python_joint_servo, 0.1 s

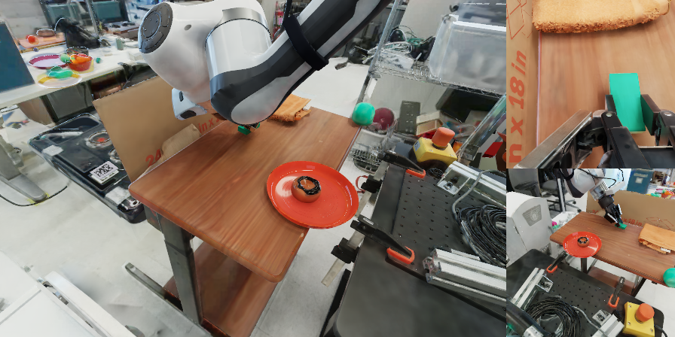R joints 19 58 -5 -77 -42 115 -47, 685 29 41, 1 -70 -72, -100 3 -4, 29. Camera 374 491 366, 40 -65 -65, -82 -57 7
arm.servo_j([0.333, 1.014, -0.091, -1.349, -0.731, 2.002, -0.813])
arm.gripper.move(0.029)

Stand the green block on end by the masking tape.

arm.servo_j([0.262, 0.807, -0.019, -1.574, -0.645, 2.217, -0.731])
arm.gripper.move(0.000)
